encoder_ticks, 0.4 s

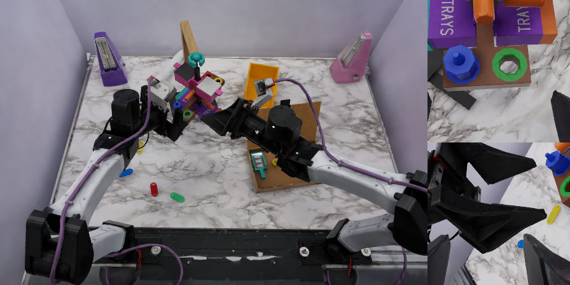R joints 48 77 51 25 -2 48, 277 56 282, 63 78 -4, 50 -44 -75, 50. L joints -12 66 45 0 26 9, 341 164 202, 72 -60 -35, -64 -77 1, 83. Camera -175 60 936, 50 -1 -87, 0 -100 1
2595,2929,2629,2331,2021,2589,50,1913,2795,2559,2044,2345,2146,83

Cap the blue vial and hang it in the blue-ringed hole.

2595,2929,2629,2331,2021,2589,50,1904,2786,2559,2056,2315,2131,84
